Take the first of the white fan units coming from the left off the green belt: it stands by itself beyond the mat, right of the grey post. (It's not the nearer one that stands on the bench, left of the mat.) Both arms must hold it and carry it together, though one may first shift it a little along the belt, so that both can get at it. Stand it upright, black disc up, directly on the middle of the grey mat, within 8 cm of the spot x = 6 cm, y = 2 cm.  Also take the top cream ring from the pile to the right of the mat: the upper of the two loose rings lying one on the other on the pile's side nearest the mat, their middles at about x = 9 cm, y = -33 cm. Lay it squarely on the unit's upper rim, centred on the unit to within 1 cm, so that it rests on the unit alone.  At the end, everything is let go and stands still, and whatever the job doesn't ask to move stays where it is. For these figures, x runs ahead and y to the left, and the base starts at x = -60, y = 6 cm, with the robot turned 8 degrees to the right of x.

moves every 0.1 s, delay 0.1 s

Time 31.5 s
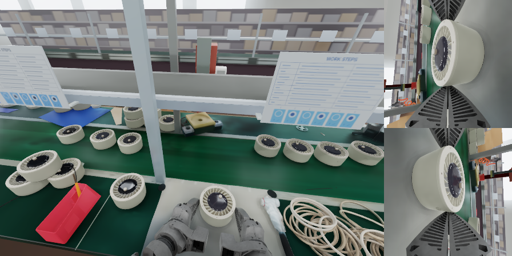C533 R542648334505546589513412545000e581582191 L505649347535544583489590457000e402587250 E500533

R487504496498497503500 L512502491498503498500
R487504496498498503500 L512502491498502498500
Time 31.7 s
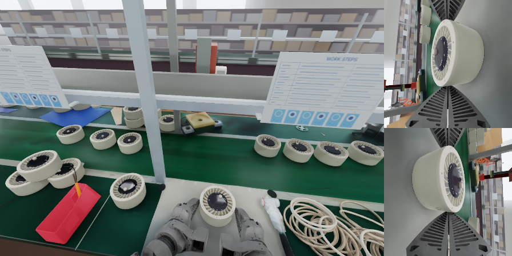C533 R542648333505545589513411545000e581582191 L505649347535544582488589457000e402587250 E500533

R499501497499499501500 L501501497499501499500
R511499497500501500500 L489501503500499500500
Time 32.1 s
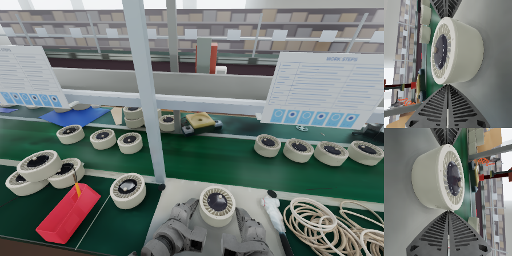C533 R543647333504545589513411545000e582581191 L504649347535544582488589457000e401586250 E500533

R533474490506520516514 L487495500500502501500
R534468490506523518506 L487493499
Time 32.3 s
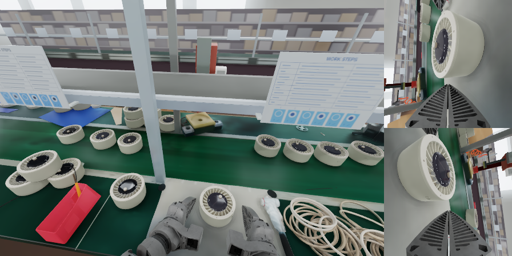C533 R550641332511542590528412537001e579578187 L500648348535545582487589457000e398583250 E500533

R533463489506524519510 L487491497500502501500
R532461489507524520505 L488491496500502501500
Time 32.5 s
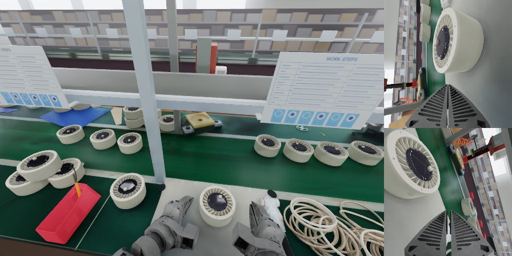C533 R556634331520539590544415527007e572575183 L498647348536545582486589458000e395580250 E500533

R536469482507525520515 L488491495500503501514
R540478476507524520511 L488490494500503501508
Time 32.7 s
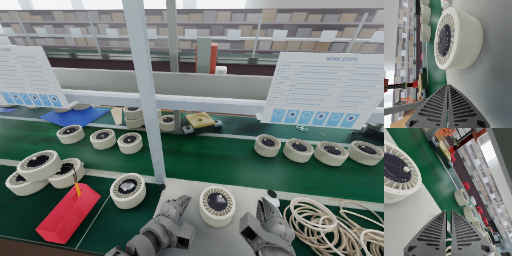C533 R563626330530538588559421514012e565571179 L495645347537545582484589458001e392577251 E500533

R543490470506524519516 L489489493500502501514
R543497468507524519512 L490490493500502501508
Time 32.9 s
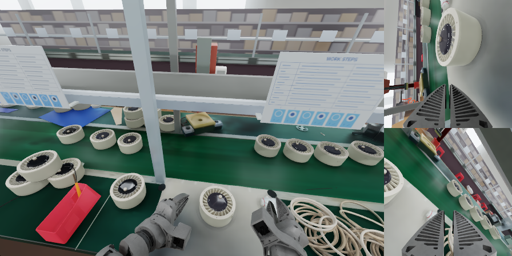C533 R571621325539538584571429499022e557566176 L493643347538545581483589459009e389572251 E500533

R545503471507524519508 L489490493500502501516
R548504475507524519500 L489490493500502501512
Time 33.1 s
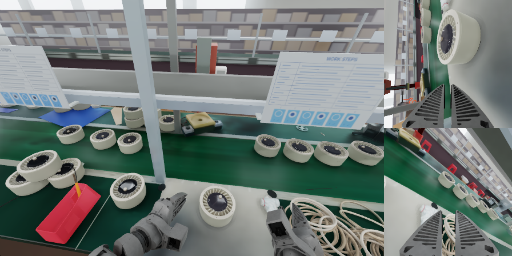C533 R580621320547540579578440483030e550561174 L491640345539545581481589459017e387569251 E500533

R550505480507524519500 L491489492500502501517
R551505483508524519500 L491489492500502501512
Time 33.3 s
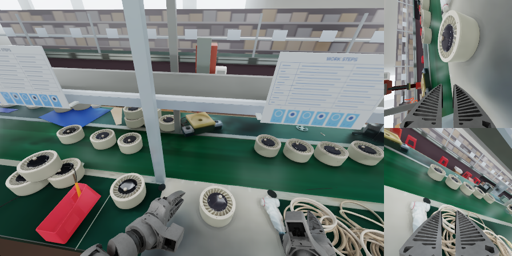C533 R590622316554543572581452468031e543559174 L489638344539545580480589460027e385564252 E500533

R549504487508523519500 L491490492499502501517
R547504490508523518500e478522524 L490490492499502502512e492478497
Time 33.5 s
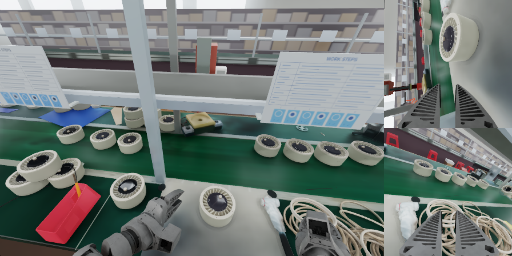C533 R601623313560547565580465452031e536560178 L487636343540545580479589460037e383560252 E500533

R535503494506517513500e493524519 L493492494500501501510e494485495
R522500499504510508500 L498502487498501500505
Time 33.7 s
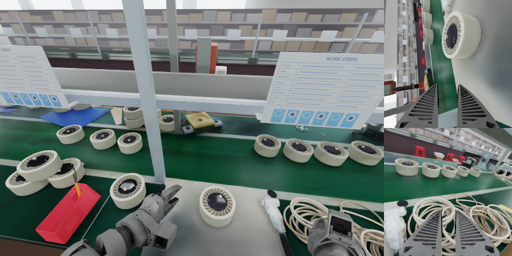C533 R610624310563551558576476439031e532564182 L485633343540545580477589461046e381556252 E500533

R510499500502504504500 L499501494
R502499501e502504502
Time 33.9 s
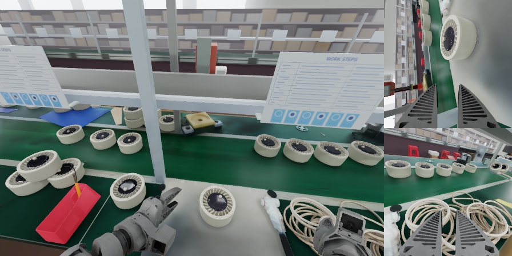C533 R614624310564552556573481434031e531566184 L485633341541546579476589461049e381555251 E500533

hold
hold
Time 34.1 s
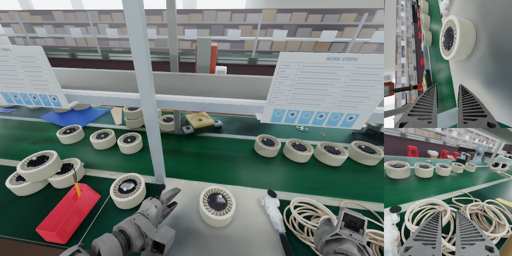C533 R614624310564553556573481434031e531567185 L485633341541546579476589461049e381554252 E500533

hold
hold
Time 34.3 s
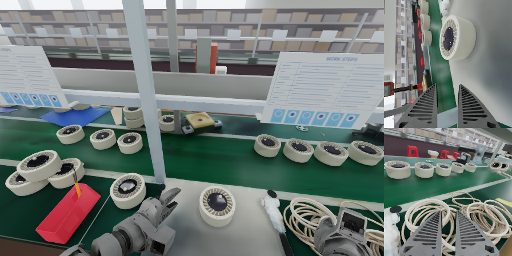C533 R614624310564553556573481434031e532567184 L485633341541546579476589461049e381554252 E500533

hold
hold
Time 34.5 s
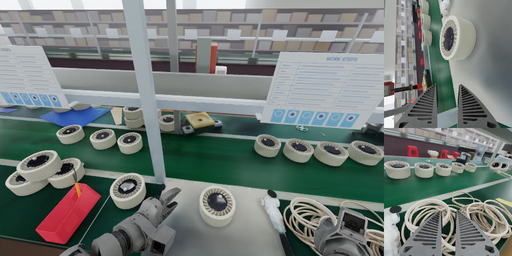C533 R614624310564553556573482434031e532567184 L485633341541546579477589460049e381554252 E500533

R504503504499501501500
R508505508
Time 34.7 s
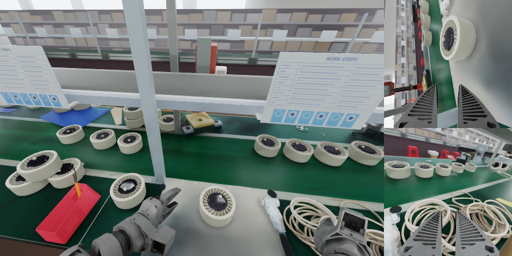C533 R614624310564553556573482434031e532567184 L485633341541546579477589460049e381554252 E500533

R513509515499500502500e515531518
R517514519498500502500e522538524
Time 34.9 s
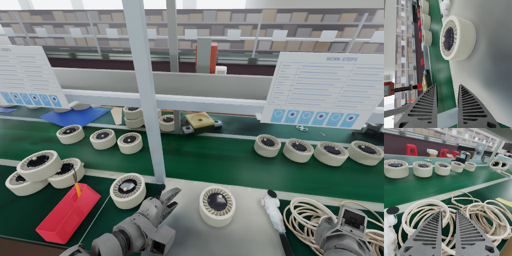C533 R617625312564554554572482433031e533572188 L485633341541546579477589460049e381554252 E500533

R518514520498500501500
R515515519499500502500
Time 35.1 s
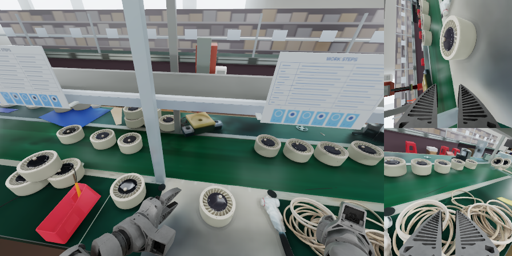C533 R621628315564556553572481434031e536579192 L485633341541546579477589460049e381554252 E500533

R509515513
R506515508e517511505
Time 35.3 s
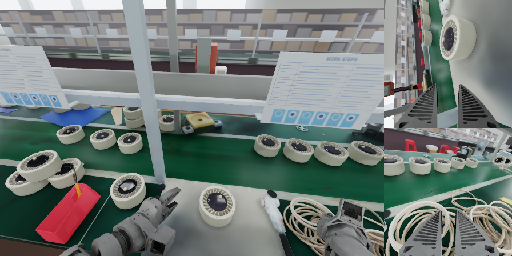C533 R624631318563557553572481434031e538583197 L485633341541546579477589460049e381554252 E500533

R503512503e519506497
R503506500
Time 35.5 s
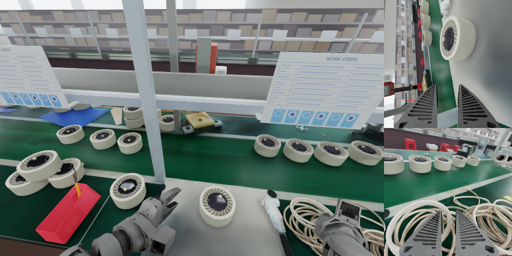C533 R625634320562558553573482434031e541585198 L485633341541546579477589460049e381554252 E500533

R501503499
R500503498
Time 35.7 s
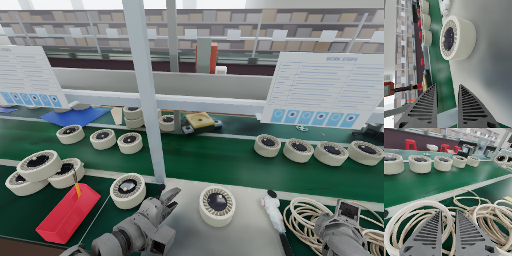C533 R625634320562557553573482434031e543586197 L485633341541546579477589460049e381554252 E500533

R500502498
R500502498
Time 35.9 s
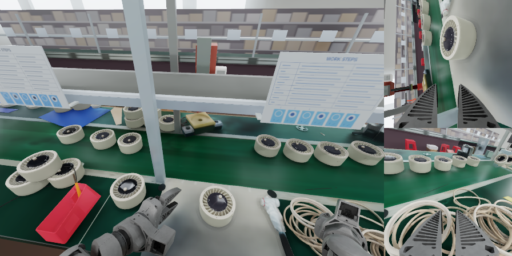C533 R625635320562557553573482434031e543585197 L485633341541546579477589460049e381554252 E500533

R500502498
R500502499
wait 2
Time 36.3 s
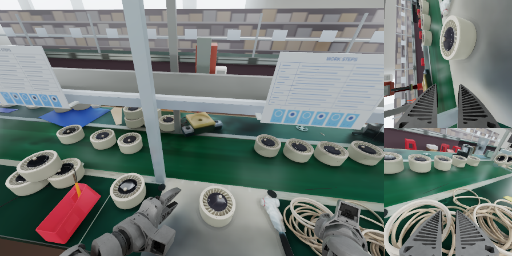C533 R625635320563557553573482434031e543585197 L485633341541546579477589460049e381554252 E500533

hold
hold
R500500500500500500474
